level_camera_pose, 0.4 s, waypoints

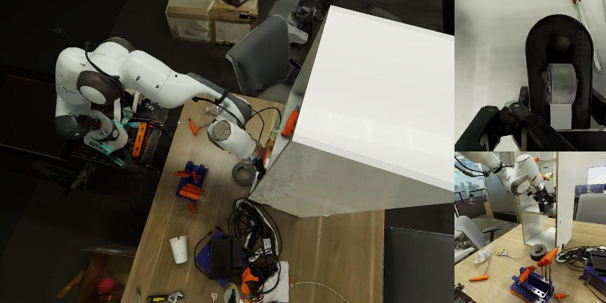R 197 909 209, 64 74 -18, -26 -1 -96, 57. Camera 1271, 0 95 30, 100 0 0
R549727302564574482474499404057

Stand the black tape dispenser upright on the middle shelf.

R552730302565574481473499404017
